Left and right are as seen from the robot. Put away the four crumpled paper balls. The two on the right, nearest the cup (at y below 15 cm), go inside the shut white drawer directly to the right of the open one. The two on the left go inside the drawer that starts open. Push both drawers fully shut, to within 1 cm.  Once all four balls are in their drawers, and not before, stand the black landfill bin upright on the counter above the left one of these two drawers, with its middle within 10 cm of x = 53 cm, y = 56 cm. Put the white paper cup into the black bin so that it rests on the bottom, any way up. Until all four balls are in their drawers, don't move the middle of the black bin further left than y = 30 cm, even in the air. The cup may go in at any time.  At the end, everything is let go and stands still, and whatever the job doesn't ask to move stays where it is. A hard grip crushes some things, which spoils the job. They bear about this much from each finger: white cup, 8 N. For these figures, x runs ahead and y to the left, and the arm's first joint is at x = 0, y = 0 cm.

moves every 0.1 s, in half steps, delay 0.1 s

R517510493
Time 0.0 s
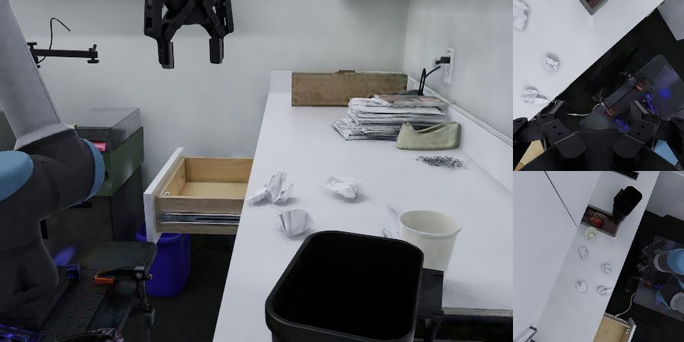C518 R476523447501600499431500428085

R532520489502502499500
R566540475503504497490
R585552470505506496490
R605566461507508495483
R611572459507508497492
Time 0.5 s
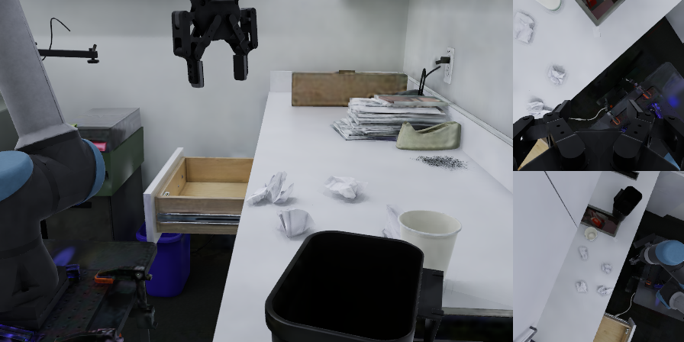C518 R491531441505600501429504430074

R615576458509508496485
R615574458507508497492
R615572458507510495485
R616572457507510495492
R616572457507508495481
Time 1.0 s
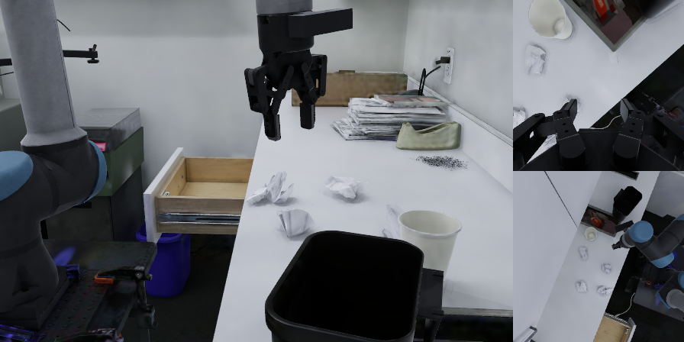C518 R518547431509599506424511436052

R616570457507508495488
R607562461505506496489
R602554463506506498500
R592544465
R588540466
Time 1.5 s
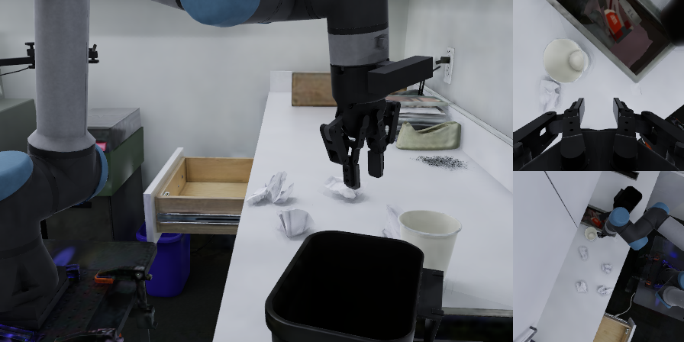C518 R543559422512599509422515440040

R571530473
R557526481
R530514490
R512510497
R499504503
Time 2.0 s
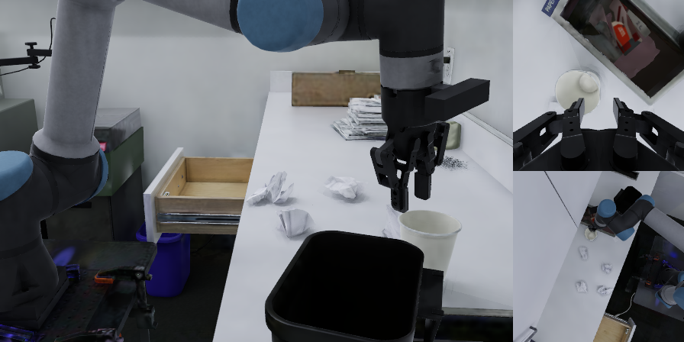C518 R554563418512599509422516440040

R499504503
R499504503
R499506503
R499504503
R498504501
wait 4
R503518501500500500490
R505536502500500500490
R508548503500500500491
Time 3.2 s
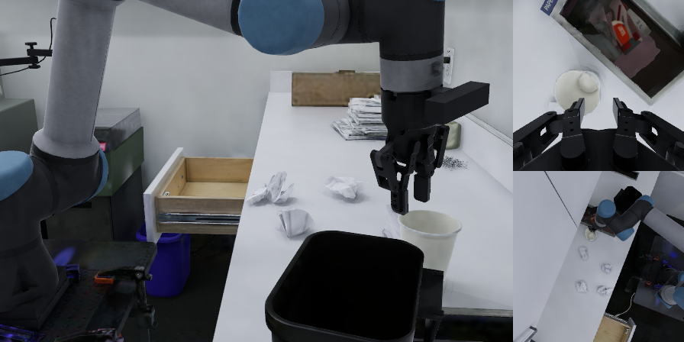C518 R554567418512599510422515440030

R509550505
R507546506
R504542505
R503534503
R503534503
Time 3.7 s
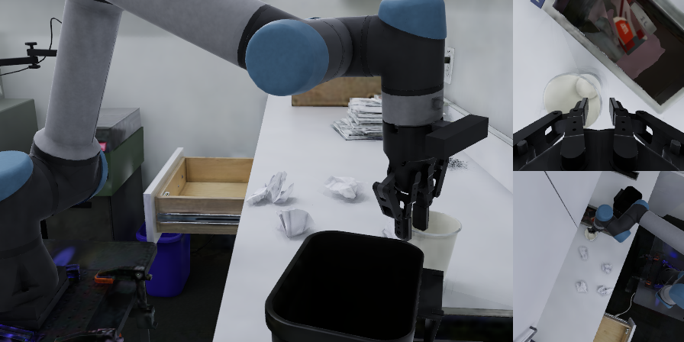C518 R555577419512599510422515440030

R503522503500500500477
R501512502500500500477
R501502502500500500479
R501500502500500500493
hold
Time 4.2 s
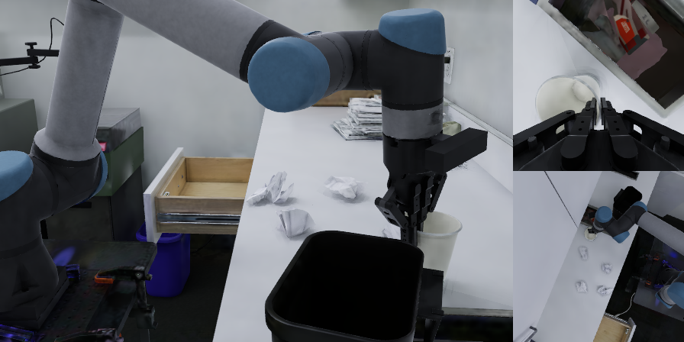C518 R556579419512599510422515440007

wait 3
R503498501511500485500
R503498501522500469500
R503480501525500466500
R502460499519500473500
R498426494517500478500
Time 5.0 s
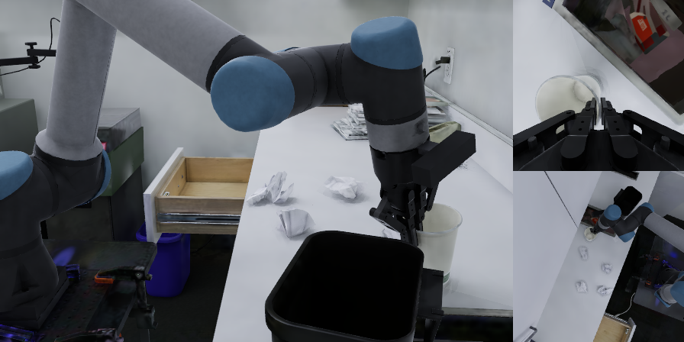C518 R556577420528593522426536443006

R494408490516500476500
R483388468513492484500
R473384450505484491500
R462382429501476497500
R458386424498476496500
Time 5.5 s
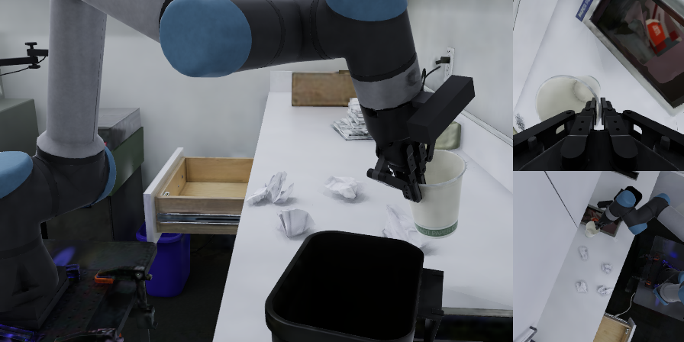C518 R552555413535588533435548441006

R455394415499476498500
R453400411499476498500
R447418401497474499500
R444434393496474500500
R438460385493474503500
